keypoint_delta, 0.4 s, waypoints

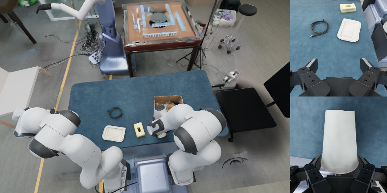R 108 1192 326, 10 94 -31, 96 0 29, 72. L -596 1037 387, 70 71 9, 13 0 -99, 85. Camera 1233, -2 86 50, 100 3 0

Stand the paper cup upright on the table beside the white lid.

R502499500500500498500500499 L500500500501500496499500505
